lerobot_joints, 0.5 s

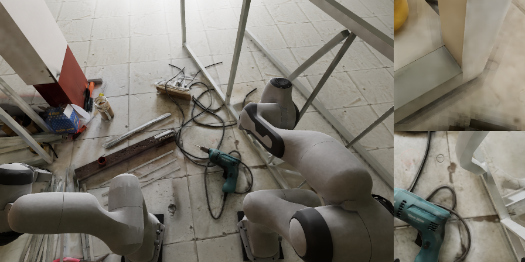R joints 1 -38 0 -159 1 119 45, 323 -253 313, -3 2 -100, 0 -100 -2, 78. L joints 99 53 -34 -106 -2 151 142, 300 819 22, 44 -15 -89, -32 -95 0, 27. Camera -186 38 1127, 54 -3 -84, -4 -100 1
{"right_j1.pos": 0.8, "right_j2.pos": -37.9, "right_j3.pos": 0.0, "right_j4.pos": -159.0, "right_j5.pos": 1.0, "right_j6.pos": 119.3, "right_j7.pos": 45.3, "right_grip.pos": 100, "left_j1.pos": 98.9, "left_j2.pos": 53.4, "left_j3.pos": -33.9, "left_j4.pos": -105.9, "left_j5.pos": -1.9, "left_j6.pos": 151.2, "left_j7.pos": 142.1, "left_grip.pos": 34}

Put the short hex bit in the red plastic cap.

{"right_j1.pos": 0.8, "right_j2.pos": -37.9, "right_j3.pos": 0.0, "right_j4.pos": -159.0, "right_j5.pos": 1.0, "right_j6.pos": 119.3, "right_j7.pos": 45.3, "right_grip.pos": 100, "left_j1.pos": 97.7, "left_j2.pos": 54.2, "left_j3.pos": -32.9, "left_j4.pos": -104.8, "left_j5.pos": -1.7, "left_j6.pos": 151.9, "left_j7.pos": 140.8, "left_grip.pos": 36}
